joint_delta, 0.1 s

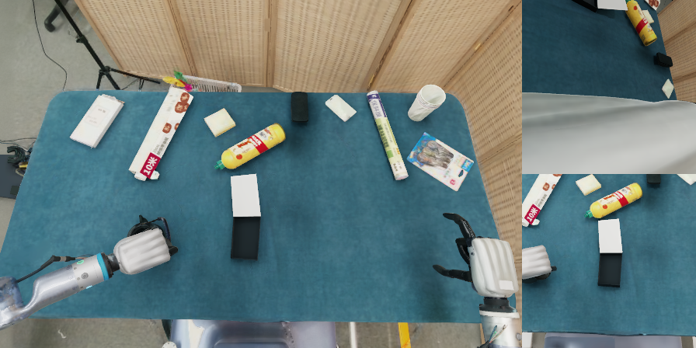R joints 6 -70 3 -83 -83 88 13, 351 -411 205, 44 62 -65, 85 -4 53, 104, tips -30 70 130, -37 163 128, -35 80 77, -48 80 63, -63 76 56. L joints -41 -73 9 -74 120 63 15, 328 234 90, 6 2 -100, 25 -97 0, 11, tips 10 102 98, 32 116 128, 34 76 83, 44 79 65, 61 78 58. Camera 230 -26 861, 37 2 -93, 4 -100 0

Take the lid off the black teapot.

L505490488460478464549489t500500500
